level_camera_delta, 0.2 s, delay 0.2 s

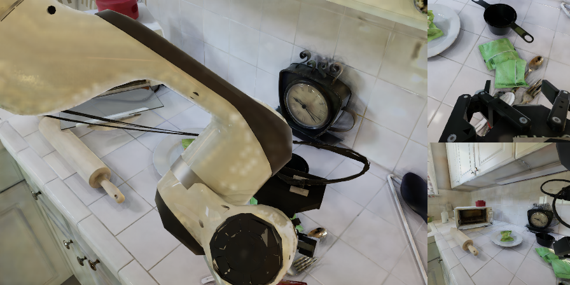R 115 566 388, 24 77 60, 93 1 -38, 87. Camera 659, 0 67 74, 100 0 0

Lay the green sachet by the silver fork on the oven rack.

R510530523500500500490
